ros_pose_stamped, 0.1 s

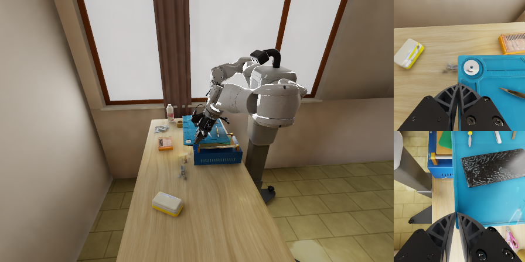R 221 -197 183, -1 42 -91, 100 3 1, 4. L 374 155 182, 44 2 -90, 3 -100 0, 4. Camera 392 889 663, -3 -87 -49, -100 3 0
right_pose: {position: {x: 0.2205, y: -0.1970, z: 0.1826}, orientation: {x: -0.678, y: -0.703, z: -0.150, w: 0.151}}
right_gripper: {position: 0.0043}
left_pose: {position: {x: 0.3743, y: 0.1547, z: 0.1822}, orientation: {x: -0.974, y: -0.016, z: -0.227, w: 0.004}}
left_gripper: {position: 0.0042}

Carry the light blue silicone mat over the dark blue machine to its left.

right_pose: {position: {x: 0.2168, y: -0.1320, z: 0.1834}, orientation: {x: -0.671, y: -0.709, z: -0.152, w: 0.156}}
right_gripper: {position: 0.0000}
left_pose: {position: {x: 0.3755, y: 0.2206, z: 0.1840}, orientation: {x: -0.973, y: -0.027, z: -0.231, w: 0.007}}
left_gripper: {position: 0.0000}
